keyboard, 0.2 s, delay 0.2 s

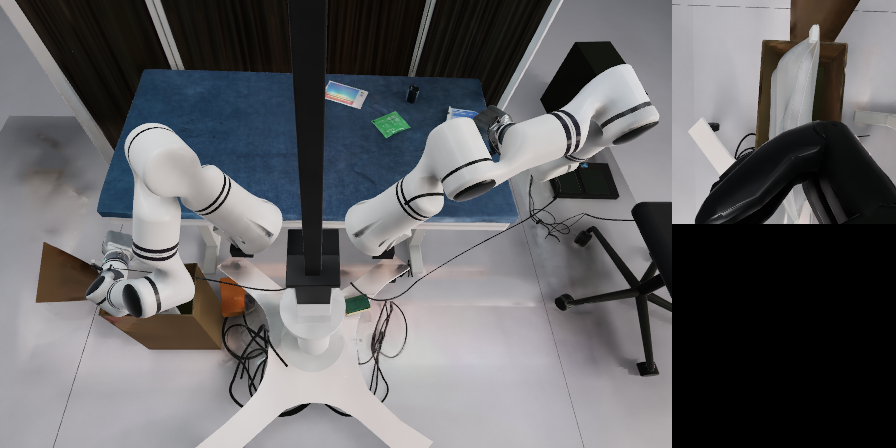R 443 821 758, 11 99 3, -50 3 87, 53, tips -19 89 125, -31 133 143, -33 83 89, -45 83 72, -61 80 64. L -553 1051 484, -20 97 -16, -10 15 98, 6, tips -1 99 108, 17 111 139, 23 84 90, 37 81 76, 53 79 68. Camera 955, 3 86 51, 100 -4 0

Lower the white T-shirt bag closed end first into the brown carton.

R> z5 L> f6 s2 x6
